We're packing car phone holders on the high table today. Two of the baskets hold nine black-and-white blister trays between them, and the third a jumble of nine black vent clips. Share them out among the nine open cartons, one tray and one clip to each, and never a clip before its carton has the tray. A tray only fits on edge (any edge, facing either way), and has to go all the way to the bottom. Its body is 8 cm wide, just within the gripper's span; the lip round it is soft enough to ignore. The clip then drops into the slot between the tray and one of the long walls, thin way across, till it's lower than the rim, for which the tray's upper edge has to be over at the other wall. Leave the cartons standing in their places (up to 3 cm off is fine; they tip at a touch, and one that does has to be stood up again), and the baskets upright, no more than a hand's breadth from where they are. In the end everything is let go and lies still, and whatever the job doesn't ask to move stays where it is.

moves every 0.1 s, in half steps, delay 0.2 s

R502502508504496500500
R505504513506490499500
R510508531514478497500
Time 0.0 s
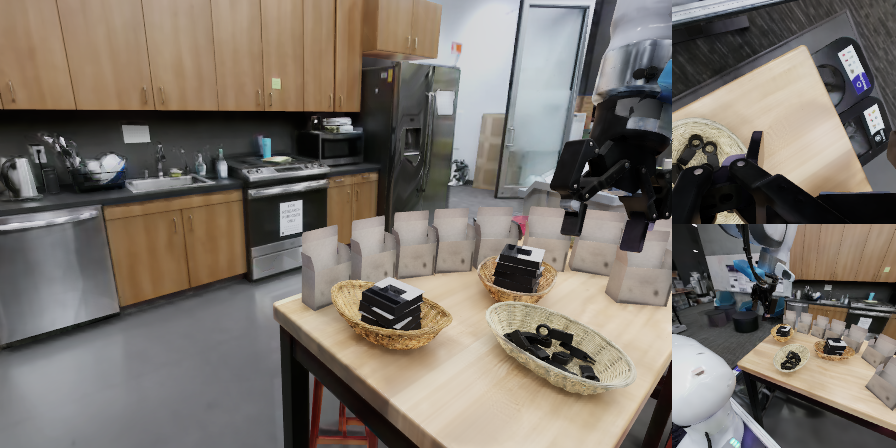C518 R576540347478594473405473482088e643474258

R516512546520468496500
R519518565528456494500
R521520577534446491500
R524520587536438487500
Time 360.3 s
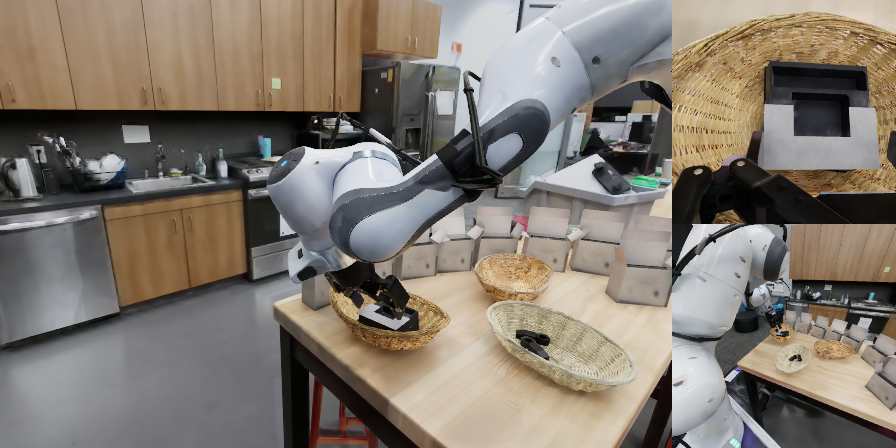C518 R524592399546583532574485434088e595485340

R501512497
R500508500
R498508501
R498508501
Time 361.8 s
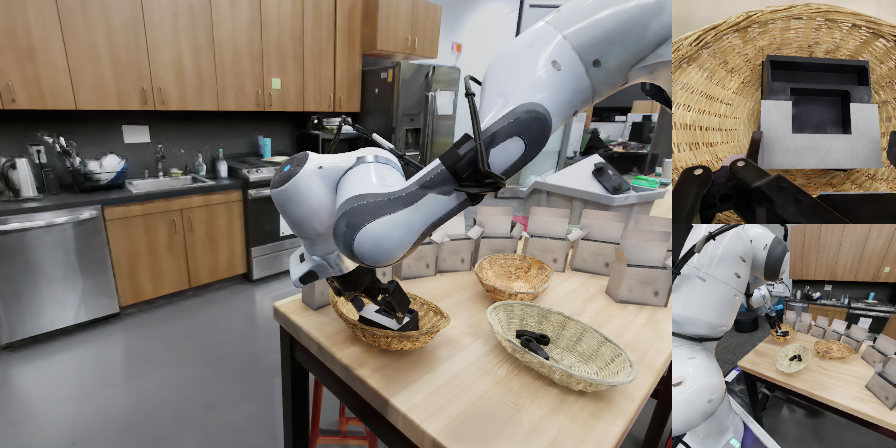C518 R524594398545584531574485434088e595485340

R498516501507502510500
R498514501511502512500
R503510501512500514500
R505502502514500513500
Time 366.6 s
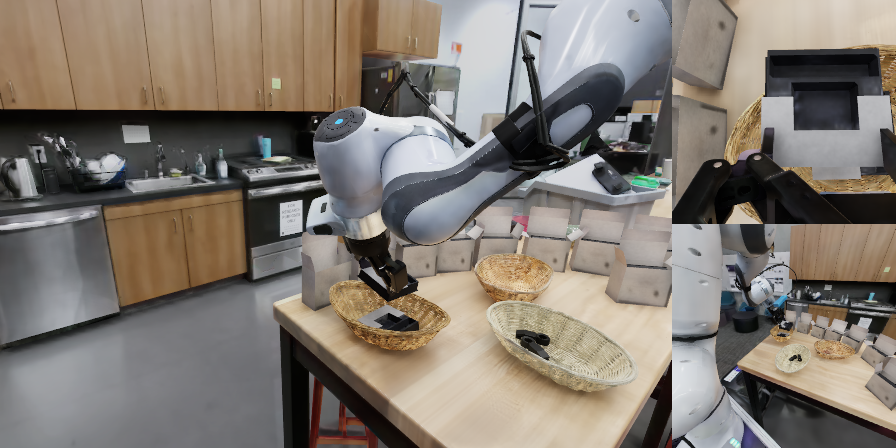C518 R523579408522586547555529422073e604473326

R516448526519536540490
R516452526519536540490
R514456526517534541490
R515458528515534542490
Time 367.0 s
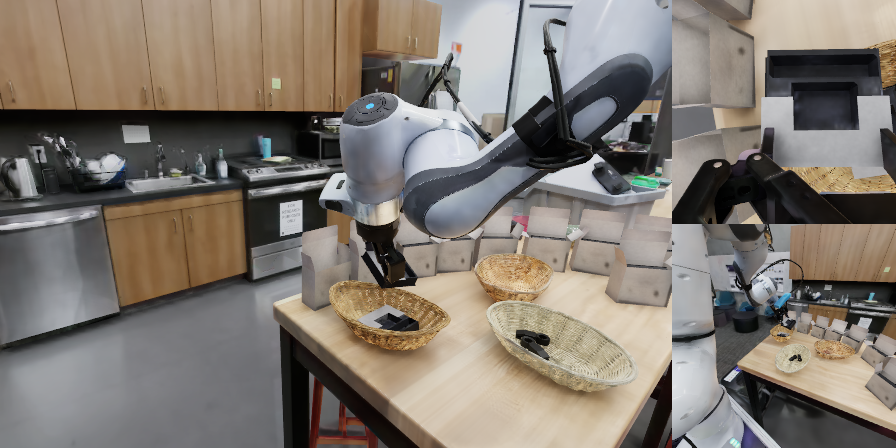C518 R523574413512585552533546417073e606470321

R516458530515534542490
R514458531515534542490
R513458532515534542490
R513458534515532542490
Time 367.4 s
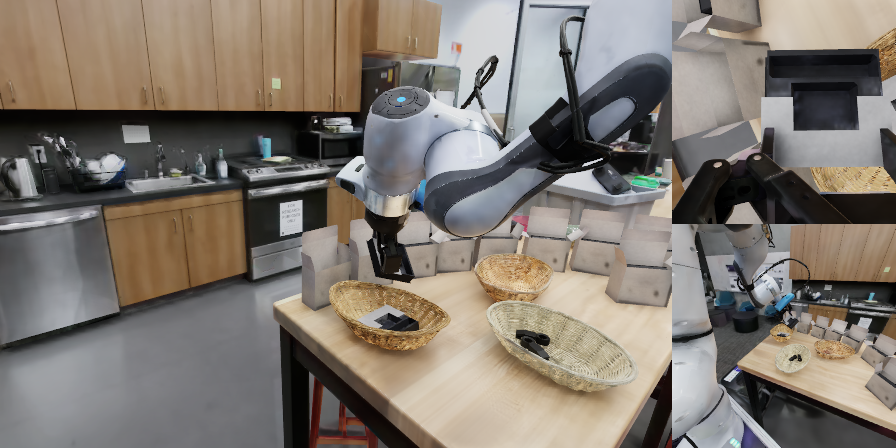C518 R524571418502583556506555417073e608469317

R512458535515532540490
R513458536513532541490
R511458537512530544490
R511458537512530544490
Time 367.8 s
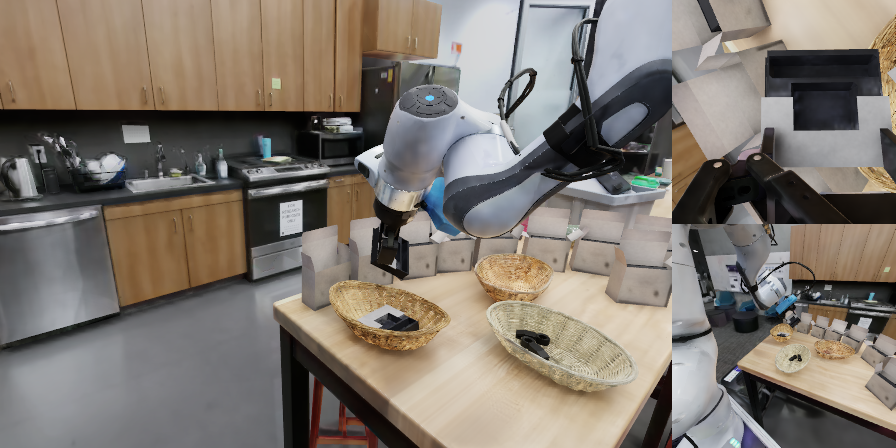C518 R525568423493580560480558421073e609468316

R514458538510530544490
R511458537509530543490
R509458538507528544490
R507460539508528545490
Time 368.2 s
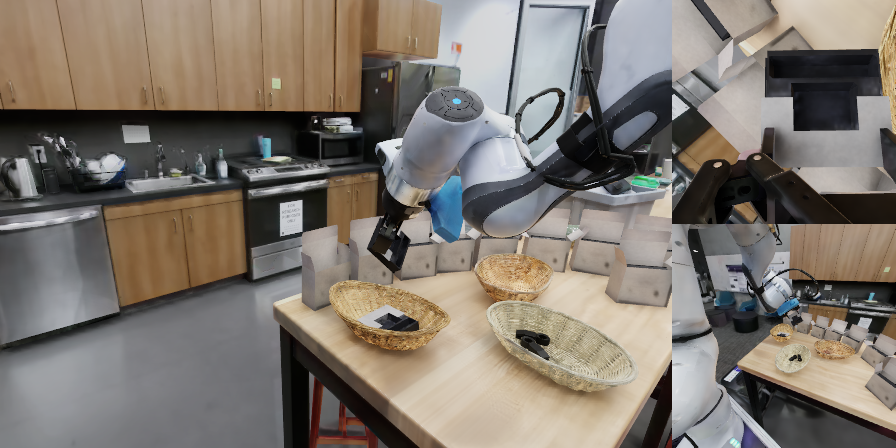C518 R526564429483574565452551429073e611468317

R507462542507528546490
R504464546505526547490
R500468550503526548490
R497472554503524548490
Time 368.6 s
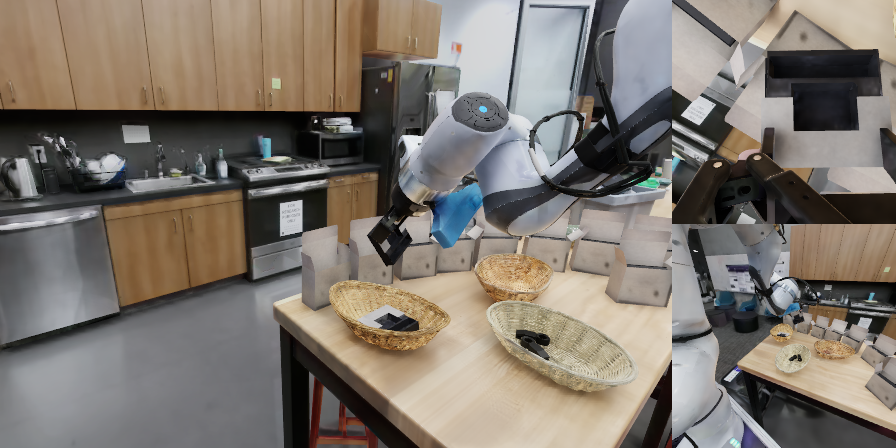C518 R528561433475568569432538438073e612469319

R495474555503522548490
R493474554501520545490
R491474550502516538490
R489472547502514533490
